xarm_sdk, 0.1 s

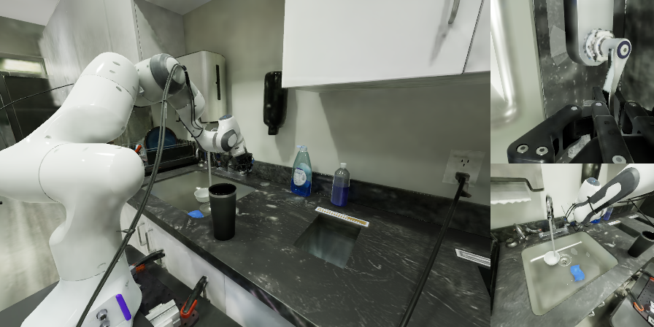R 775 123 58, 47 -5 -88, 87 -13 47, 14. Camera -101 -460 400, 79 54 -27, 56 -83 -1
arm.set_servo_cartesian([775.0, 123.3, 58.0, 151.9, -0.9, 82.1])
arm.set_gripper_position(136)

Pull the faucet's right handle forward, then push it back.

arm.set_servo_cartesian([796.4, 115.2, 55.9, 152.9, 7.8, 99.6])
arm.set_gripper_position(0)
